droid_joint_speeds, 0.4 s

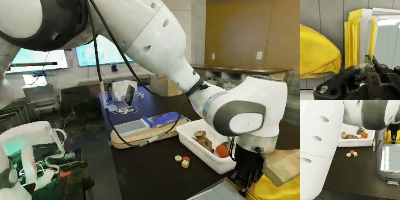R joints -28 50 10 -87 -7 136 -105, 667 -231 133, 1 3 -100, -100 3 -1, 4. Camera 299 -452 546, 34 89 -29, 92 -38 -7

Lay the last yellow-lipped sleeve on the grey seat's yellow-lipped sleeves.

[-0.02, 0.01, 0.02, 0.00, -0.03, 0.01, 0.01, 1.00]
